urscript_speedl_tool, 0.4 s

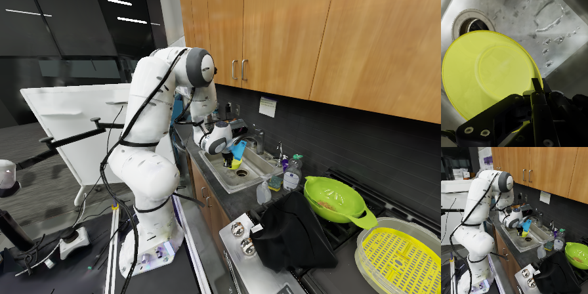R 39 587 822, 13 95 28, -38 31 -87, 4. Camera 760, -2 47 88, 100 4 0

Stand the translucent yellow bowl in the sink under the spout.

speedl(in_tool([-0.035, 0.005, 0.115, 0.00, -0.01, -0.01]), a=5)
rq_move(255)
